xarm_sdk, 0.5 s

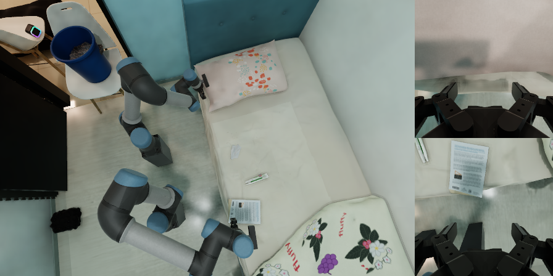R 375 -388 303, 0 0 -100, -17 -98 0, 85. L 464 546 29, 29 1 -96, 4 -100 1, 85. Camera 296 -181 1401, 7 26 -96, 96 -27 0
right.set_servo_cartesian([374.9, -387.9, 303.1, -179.9, 0.1, -10.0])
right.set_gripper_position(850)
left.set_servo_cartesian([464.0, 545.8, 28.7, 179.7, -16.7, 2.2])
left.set_gripper_position(849)

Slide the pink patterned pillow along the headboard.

right.set_servo_cartesian([375.0, -388.1, 303.1, -179.9, 0.1, -10.0])
left.set_servo_cartesian([479.2, 553.0, 29.7, 179.9, -16.6, 1.8])
